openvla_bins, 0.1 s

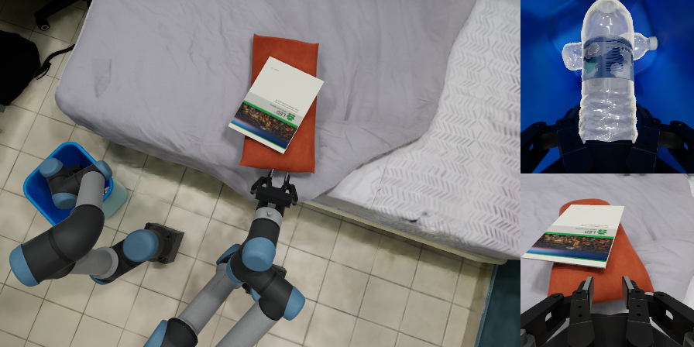R 54 10 1097, 21 -66 72, 97 26 -4, 34. L -739 109 1631, 11 46 88, 95 -32 5, 57. Camera 1804, 0 -15 -99

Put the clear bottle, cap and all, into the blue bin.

128 128 128 128 128 128 102 128 129 133 128 128 128 52
